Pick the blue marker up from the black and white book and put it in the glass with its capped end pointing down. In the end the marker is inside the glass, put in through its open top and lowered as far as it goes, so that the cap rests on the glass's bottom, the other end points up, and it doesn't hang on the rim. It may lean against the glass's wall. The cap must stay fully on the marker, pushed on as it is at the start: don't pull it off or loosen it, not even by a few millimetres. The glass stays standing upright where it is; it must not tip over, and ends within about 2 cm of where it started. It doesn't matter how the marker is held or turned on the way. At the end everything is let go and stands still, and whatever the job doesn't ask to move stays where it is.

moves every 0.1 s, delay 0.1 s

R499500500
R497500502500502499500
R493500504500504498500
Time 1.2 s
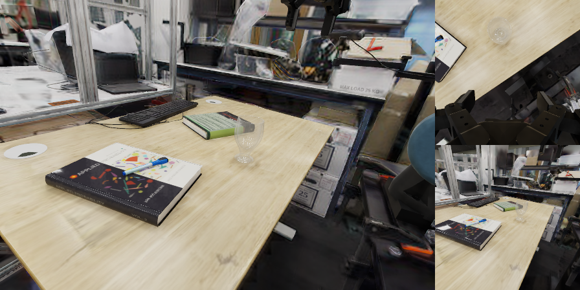C524 R544493379501600501594499533085

R488500507500506496500
R482501510500509495500
R476502512501511493500
R469503514501514492500
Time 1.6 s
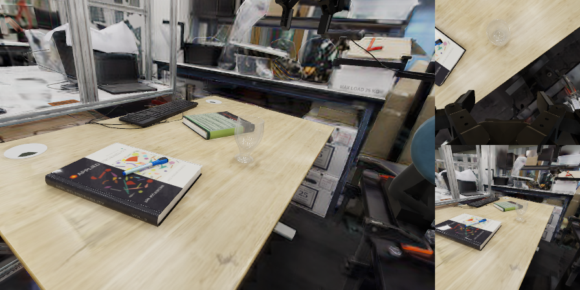C524 R541493381503600501596497528085

R462505515503516491500
R455509516504518490500
R448513516505520489500
R442517515507521488500
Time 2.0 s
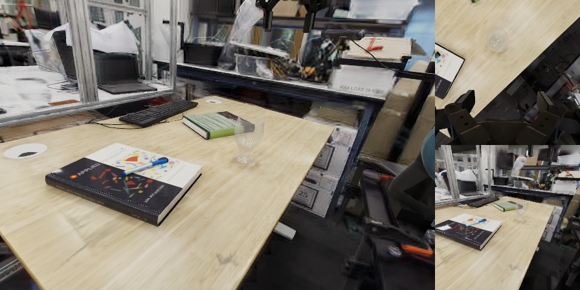C524 R533494385510599501598490516085

R435523513509522488500
R429529510511523487500
R424535506513523488500
R419542501515524488500
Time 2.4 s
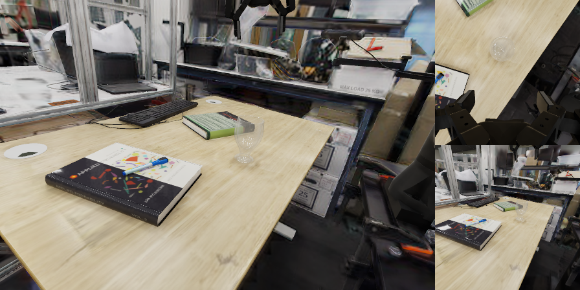C524 R518498389521598505598479496085

R416548495517523489500
R414555489519523490500
R414561482521522492500
R415566475522521493500
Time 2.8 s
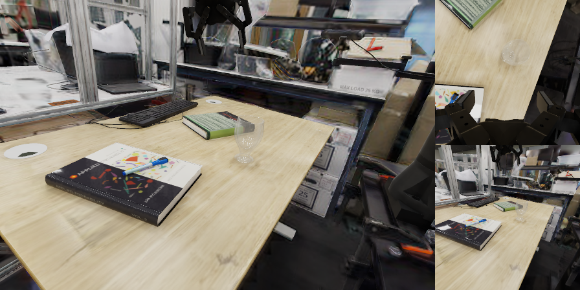C524 R499509389532594512592472474085

R417571469523520495500
R421574464524519497500
R426576459524517498500
R432577456524516499500
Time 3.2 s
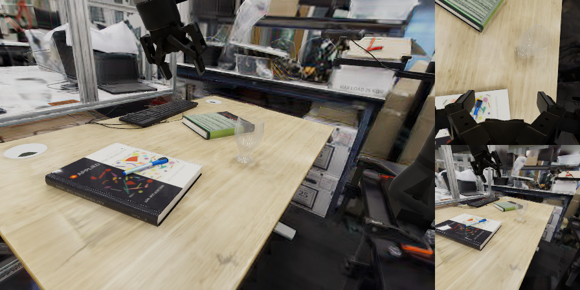C524 R476527382541588524584475451085

R439577454523514501500
R446575453522512502500
R454571454520511503500
R461566456519509503500
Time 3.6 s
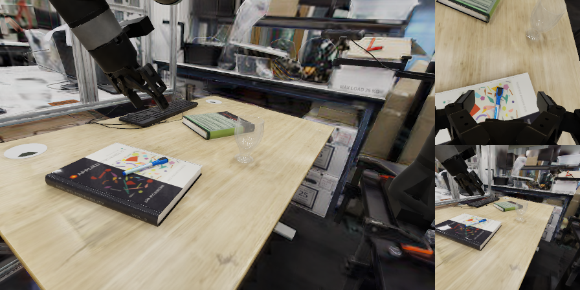C524 R461545372544583536577486438085

R468560460516508503500
R474551465514506503500
R481542471511505502500
R487531478508503502500
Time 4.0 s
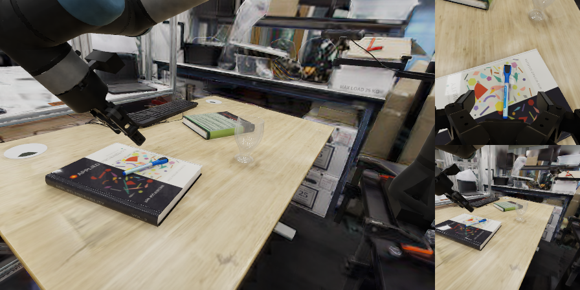C524 R454556364544579543573495432085

R492521486505502501500
R496513491503501500500
R499508495
R500505497
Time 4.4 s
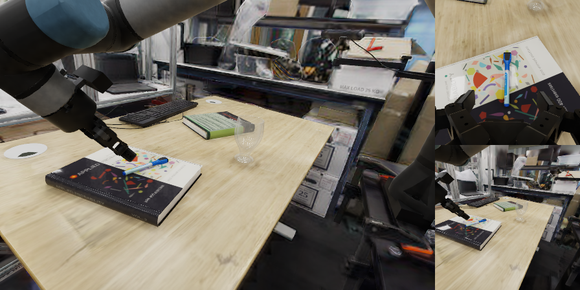C524 R451562360544577546572500430085

R501503498
R501503498
R501502499
R501502499
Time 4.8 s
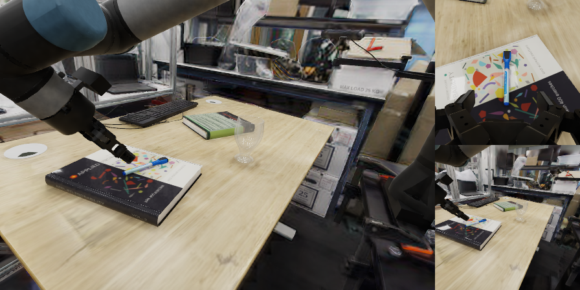C524 R451563360545577546572500430085

hold
hold
hold
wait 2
R502504503500500500460
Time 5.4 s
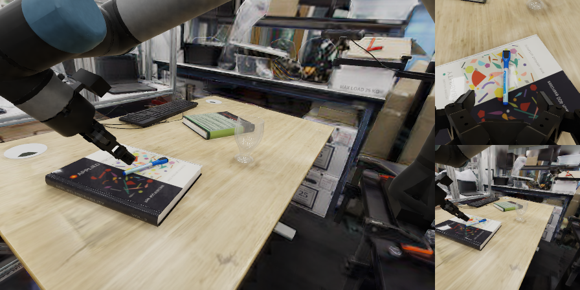C524 R451563360545577546572500431085

R504509506500500500460
R506514508500500500460
R506513508500500500460
R506515508500500500469
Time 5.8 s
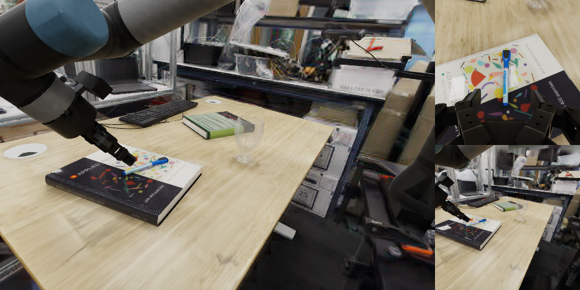C524 R452565360545577546572500431054

R505516508500500500484
R505517507500500500493
R504517507500500500494
R503516506
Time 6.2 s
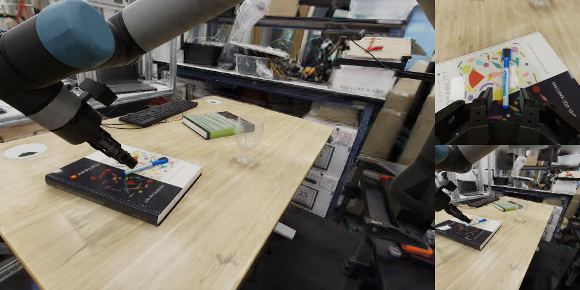C524 R453568361544577546572500431038

R503514505
R502512504
R502510503
R502508503
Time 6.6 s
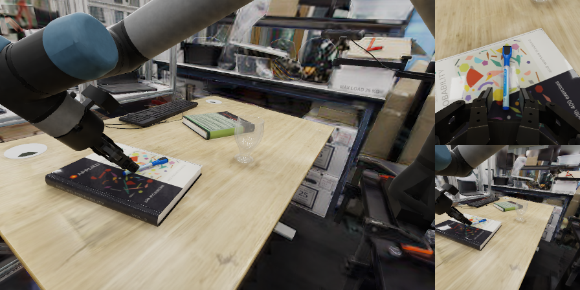C524 R453571362544577547572500431038

R501507502
R501505502
R501504502
R501503502
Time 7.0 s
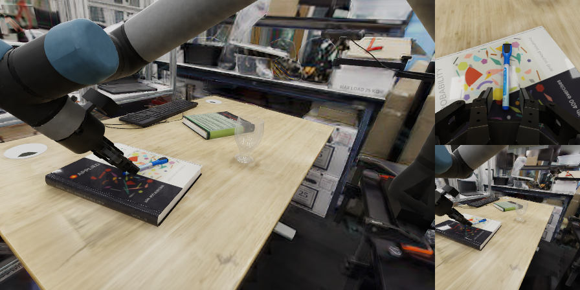C524 R453573362544577547572500431038

R501503502
R501502502500500500462
R501502502500500500462
R501501502500500500462
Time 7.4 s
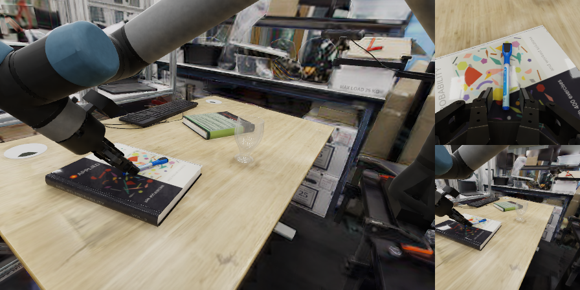C524 R453573362544577547572500431037

hold
R500500500500500500478
R500500500500500500492
R500499499500500500491
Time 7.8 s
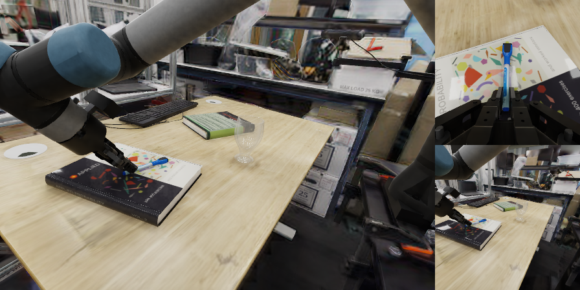C524 R453574363544577547572500431008

R500499499500500500491
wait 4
R500494500
R500488500
R499482500
R499476500
R498478500
R498482500
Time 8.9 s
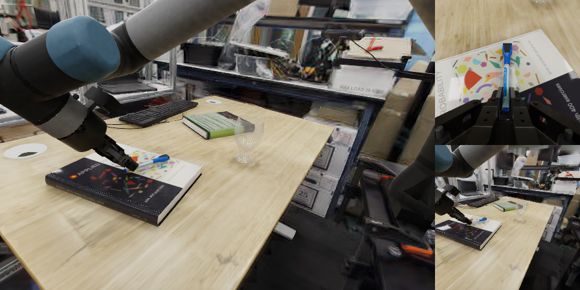C524 R454570363545576546572499431008

R497487500
R497491500
R497493500
R497494500
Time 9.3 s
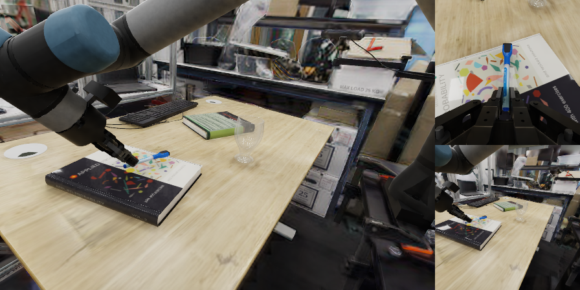C524 R454568363545576546572499431008

R497495500
R498496500
R499498500
hold
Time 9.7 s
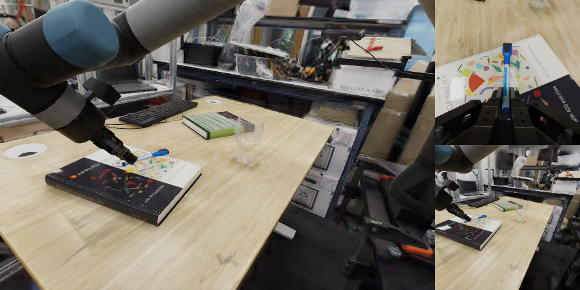C524 R453567363544577547572500431008

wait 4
R503498503499500500491
R510488513496501501491
R521472527491503502491
R536455543485505504491
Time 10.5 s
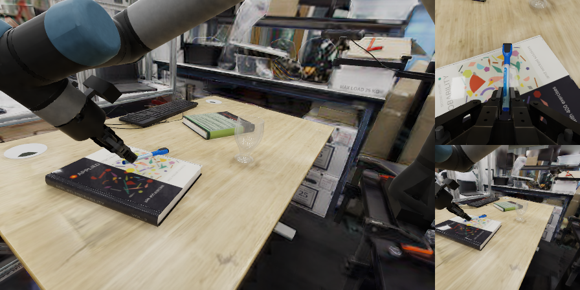C524 R454566364544577546572500431008

R552438557480506507491
R569426565476506510491
R559440552481505509491
R570437551479504512491
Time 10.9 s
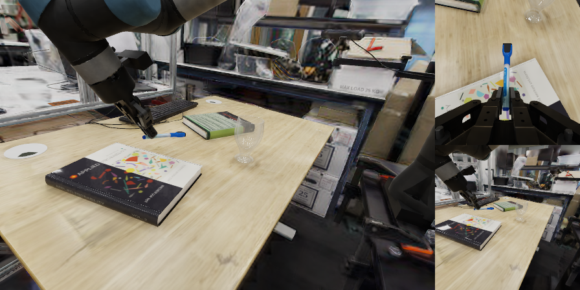C524 R465552375541585532569493428008

R579437548479503515491
R591434545478502519491
R599435539479501522491
R599441529482499525491
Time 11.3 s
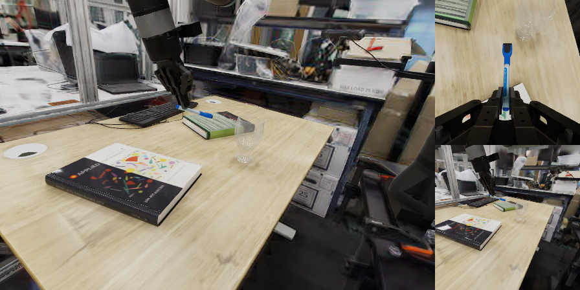C524 R483536387531594515568489428008

R593451519486498525491
R582462510489497524491
R566473504493497520491
R548482501495498515491
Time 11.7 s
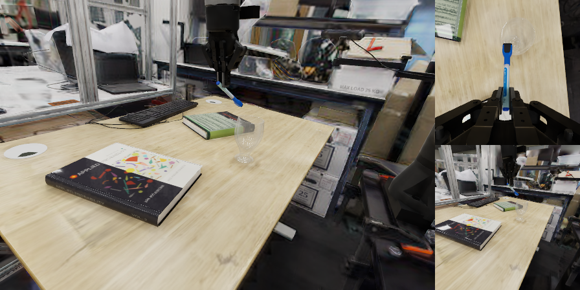C524 R505523392511599503571494430008

R531490500497499510491
R518496499499499506491
R510499500
R505501500
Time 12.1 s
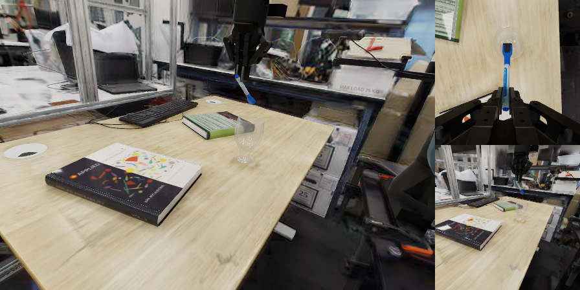C524 R515519392500600500573500431008

R503501500
R502502500
R501502500
hold
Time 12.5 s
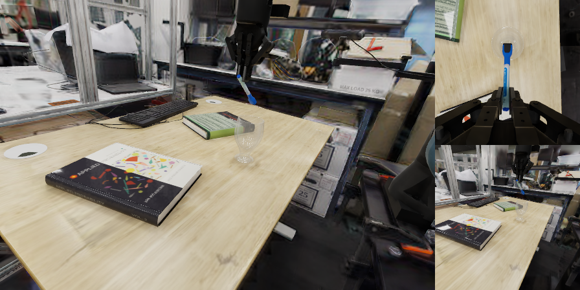C524 R515519392499600501573501431008

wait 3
R502504503496501503491
R505509506492500506491
R507513508488500509491
R508515510486500512491
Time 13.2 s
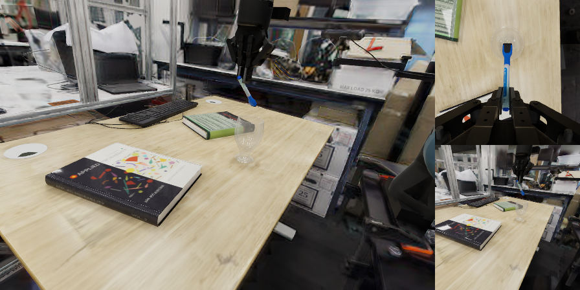C524 R516521392497600498572500431008

R509516511486500513491
R509516511486500513491
R508513509489500511491
R508514509489500511491
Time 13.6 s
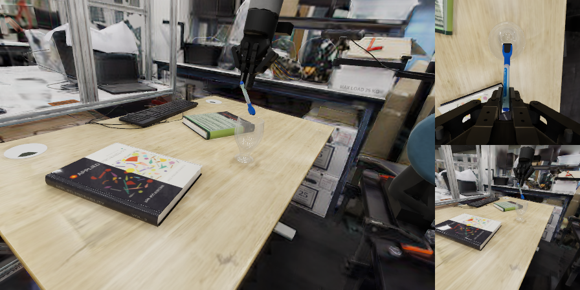C524 R518525395487598486572500431008

R508515509489500511491
R508516510488500511491
R508516509489500510491
R508516509488500510491
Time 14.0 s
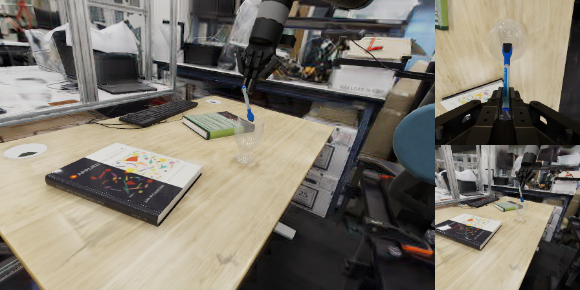C524 R520528397478595477572500431008

R509517509488500510491
R509518509488500511491
R509518509488500511491
R509519509488500510491
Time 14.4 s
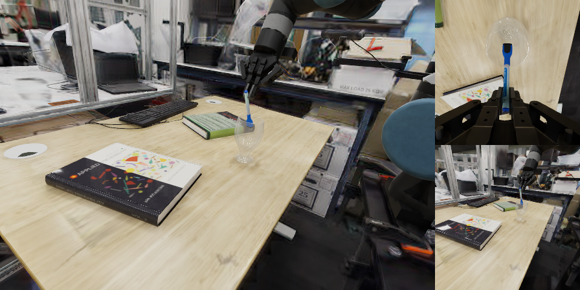C524 R522532399470590469572500431008

R509518509489500510491
R508517508490500509491
R507516507491500508491
R507515507491500507491
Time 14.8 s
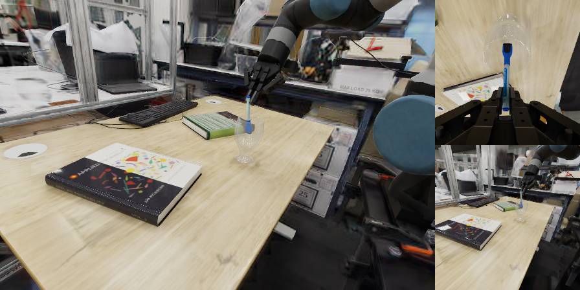C524 R524536402462584461572500431008

R506513506492500506491
R505512504494500505491
R503512503496500503491
R502511501497500502491
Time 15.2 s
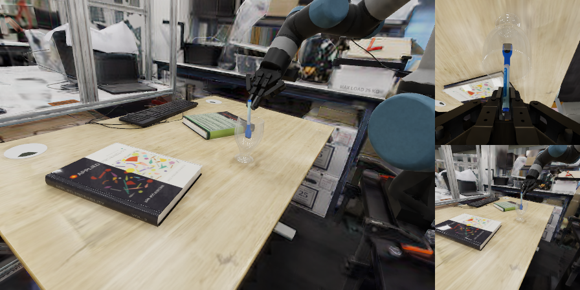C524 R526539403458579456572500431008

R501511501
R501510500
R501509500
R501509500
